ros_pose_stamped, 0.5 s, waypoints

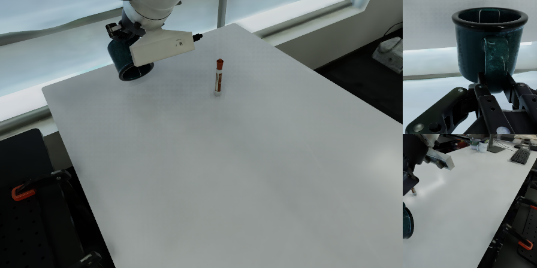R 488 299 171, 0 73 -69, -100 2 2, 24. Camera 284 -313 506, 38 54 -75, 83 -56 2
pose: {position: {x: 0.4877, y: 0.2993, z: 0.1709}, orientation: {x: -0.640, y: 0.659, z: 0.285, w: 0.275}}
gripper: {position: 0.0245}

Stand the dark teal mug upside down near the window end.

pose: {position: {x: 0.5240, y: 0.3024, z: 0.1379}, orientation: {x: -0.632, y: 0.616, z: 0.337, w: 0.328}}
gripper: {position: 0.0004}
